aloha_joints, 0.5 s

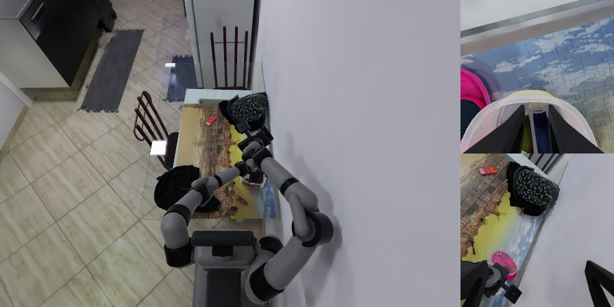R joints -143 38 -117 -100 119 27 15, 454 -112 484, 80 0 -60, 37 -79 49, 89. L joints -41 -13 -62 -48 -8 23 -58, 444 -189 30, -16 -45 -88, -97 24 6, 22. Camera -142 -22 1352, 51 1 -86, 2 -100 0
[-0.724, -0.228, -1.081, -0.846, -0.141, 0.394, -1.006, 0.24, -2.500, 0.665, -2.038, -1.753, 2.075, 0.465, 0.257, 0.99]

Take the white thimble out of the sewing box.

[-0.707, -0.250, -1.073, -0.814, -0.163, 0.380, -0.998, 0.23, -2.500, 0.665, -2.038, -1.753, 2.075, 0.465, 0.257, 0.99]
